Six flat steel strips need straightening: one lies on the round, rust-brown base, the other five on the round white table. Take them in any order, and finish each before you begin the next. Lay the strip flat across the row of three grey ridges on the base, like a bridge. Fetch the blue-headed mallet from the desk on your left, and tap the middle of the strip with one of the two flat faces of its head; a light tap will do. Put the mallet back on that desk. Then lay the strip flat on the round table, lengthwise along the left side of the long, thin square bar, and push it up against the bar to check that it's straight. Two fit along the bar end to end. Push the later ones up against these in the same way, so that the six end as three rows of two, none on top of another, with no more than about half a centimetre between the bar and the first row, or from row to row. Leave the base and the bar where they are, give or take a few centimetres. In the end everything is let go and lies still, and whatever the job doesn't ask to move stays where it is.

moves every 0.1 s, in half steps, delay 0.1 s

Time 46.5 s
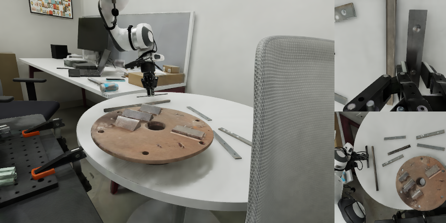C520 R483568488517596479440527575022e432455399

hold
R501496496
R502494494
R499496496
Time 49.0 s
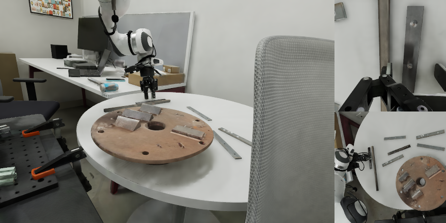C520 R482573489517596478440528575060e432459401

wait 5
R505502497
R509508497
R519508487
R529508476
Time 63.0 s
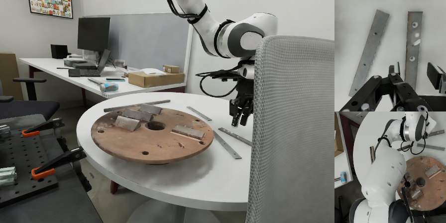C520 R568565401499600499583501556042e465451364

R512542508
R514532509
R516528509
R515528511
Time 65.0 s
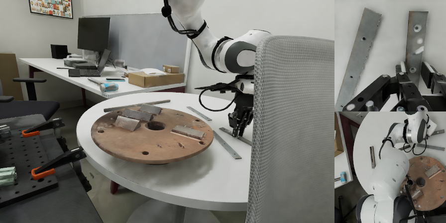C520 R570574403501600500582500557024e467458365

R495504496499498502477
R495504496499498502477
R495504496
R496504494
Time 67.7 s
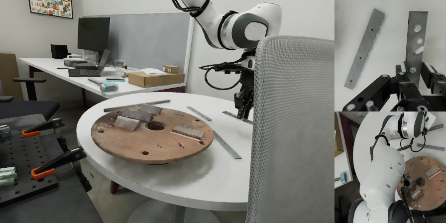C520 R570554403500600501578500563024e464447363

R376420467498436499490
R361442467500428500490
R356450465501424498490
R355450462501422496490
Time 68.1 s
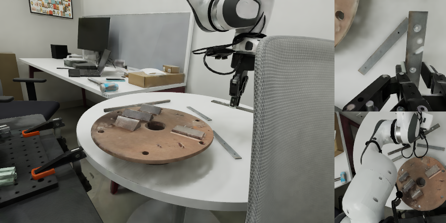C520 R557545400498600499553502585024e456432359

R358446459502420494490
R358444457504420495490
R359442455504420495490
R361442456504420493490
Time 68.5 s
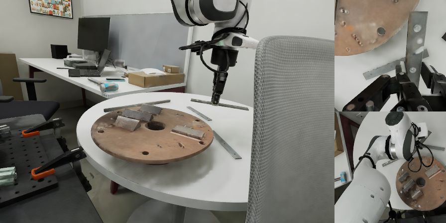C520 R539543396497600499513502599024e446419354

R363444455503420492490
R365446455503422492490
R367448456503422492490
R370448455503422491490
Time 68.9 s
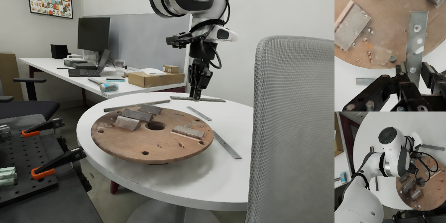C520 R522539392496600499471500596024e435409348

R370448455503422491490
R372450453505422491490
R372450453505422491490
R373450456505422491490
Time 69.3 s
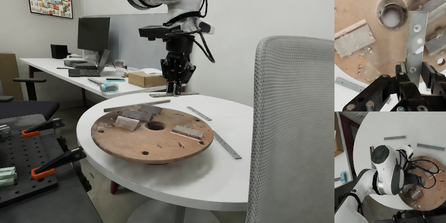C520 R504536388496600498434499575024e422402343

R382464461507428492490
R389476467507436492490
R415506476509454492490
R439528486509470492490
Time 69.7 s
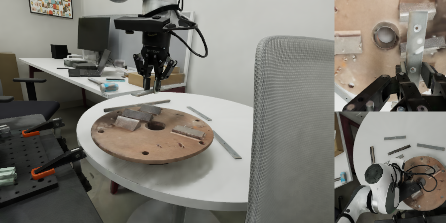C520 R489534382496600496410498544024e409398338

R465538492509486492490
R482540498507496492490
R493532502506500494490
R499524504506502494490
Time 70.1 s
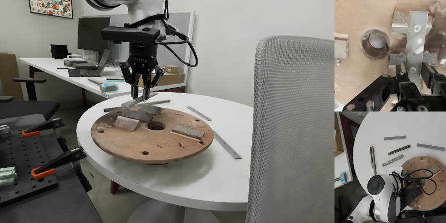C520 R482541380497600497406498534024e408398338

R503514505506504494490
R504506506506504494490
R503498505504504493490
R503492503504504493490
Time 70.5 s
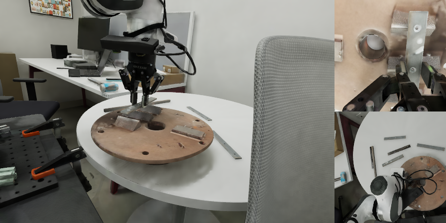C520 R482545381497600498406498533024e411399339

R503488503504504493490
R503488503504504493490
R503488503504504493490
R501488503504504495490
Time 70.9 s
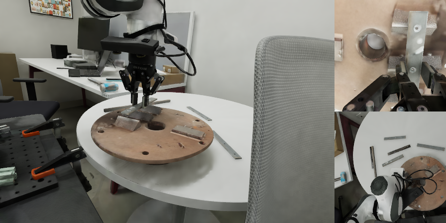C520 R483545381498600498406499533024e412399339

R498488499503504497490
R496488499
R496490499
R496494499
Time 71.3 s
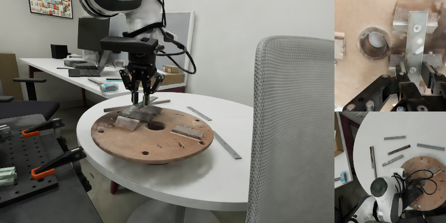C520 R483545381500600500406500534024e411399339

hold
hold
hold
hold
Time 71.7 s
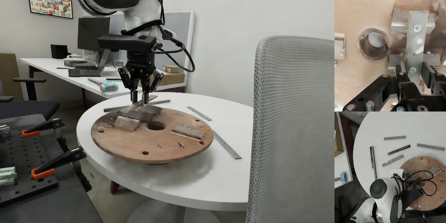C520 R482544381500600500406500535024e409398338

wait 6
R504514501
R506524502
R508530503
R508532503
R509526503
R509520503
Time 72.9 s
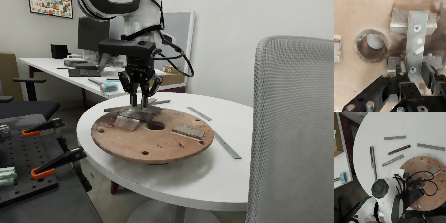C520 R482547381500600500406500535024e412399339

R511512504498500499525
R512506502498500499525
R512504502498500499525
R510504501498498499516
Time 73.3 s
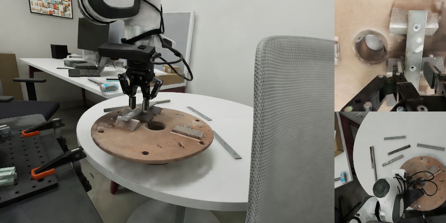C520 R482548381500600500407499536036e414399340

R508506501498498499507
R506506500
R504506499
R504504499
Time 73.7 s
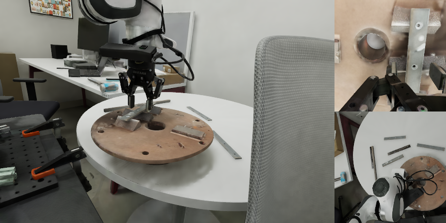C520 R483549381500600500406500535048e414399340

hold
hold
hold
hold
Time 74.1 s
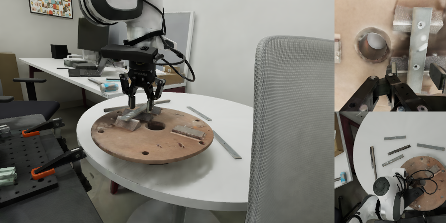C520 R483549381500600500406500535048e415400341

R499474497
R498450499
R488416517503496499500
R475390536503492499500
R447406584505482497500
R420434625508474496500
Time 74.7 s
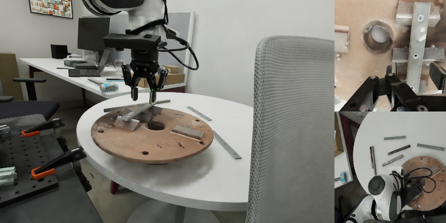C520 R485541384502600500406502533048e410398339

R401472659508466496500
R392500673508464496500
R396514678508464496500
R405522683509464497500
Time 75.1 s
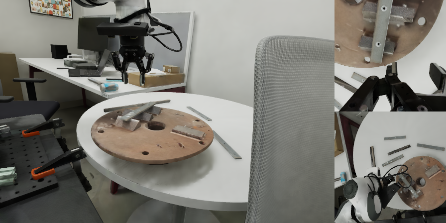C520 R472535407506600504401505516048e404398340

R412528683508464496500
R417532685508462496500
R419532688508462496500
R418534690508462496500
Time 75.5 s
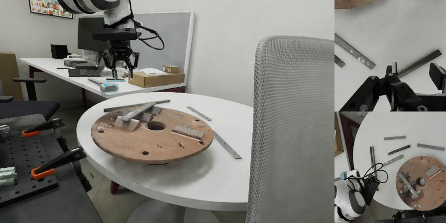C520 R458537434509599510400509497048e408400349

R417532692508462496500
R417532694508464496500
R416532695508464496500
R415532697508462494500
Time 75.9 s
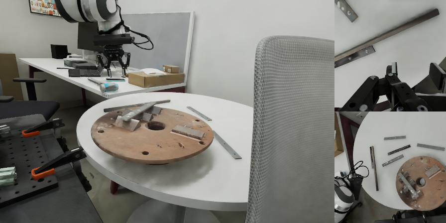C520 R445541461510598516403513478048e416406362

R415534697506462494500
R418534696504462493500
R420536695504464493500
R422534695503464491500
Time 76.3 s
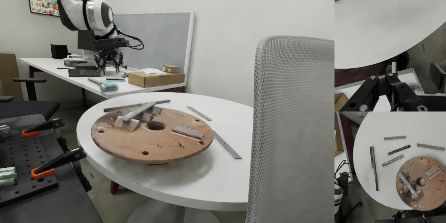C520 R431544489509597523410518460048e419417378

R424534696503462491500
R424534698503460491500
R430532685503460491500
R435530670503464491500
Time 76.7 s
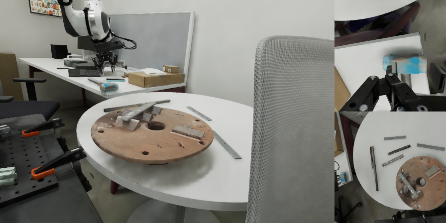C520 R419547515509596528419523446048e418431393

R451526635503470492500
R463520606502476494500
R479512569499484496500
R491506541499488497500
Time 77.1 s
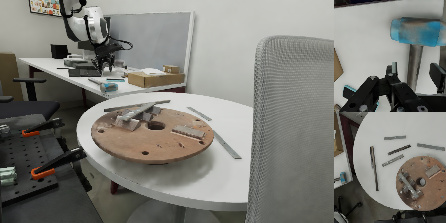C520 R412551533508594532427528437048e414446403

R492500523496492499500
R492496512496492499500
R489496507496492499500
R486496504496492501500
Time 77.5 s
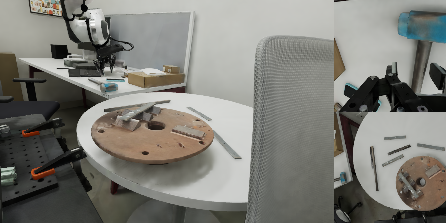C520 R412552537509594532428528436048e414451405

R485498501497494501500
R489500501
R494502500
hold
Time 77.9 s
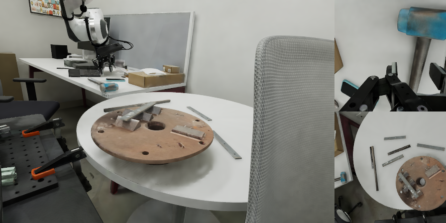C520 R411551537508595532431528434048e413451405

hold
hold
hold
hold
